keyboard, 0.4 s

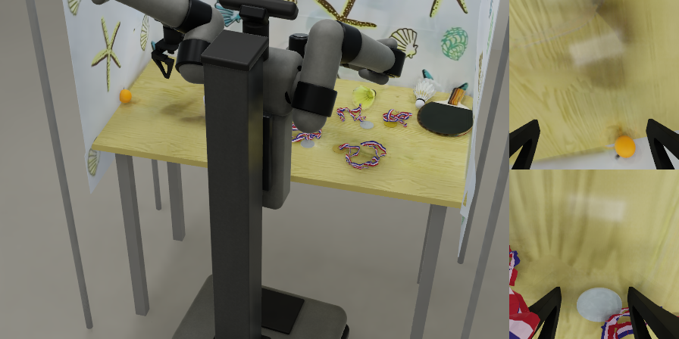R 133 1320 2039, 0 100 -1, 14 1 99, 56. L -225 1198 2034, 0 100 0, -52 0 -86, 89. Base. Camera 1332, 0 61 79, 100 0 0

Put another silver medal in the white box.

R> d7 x31
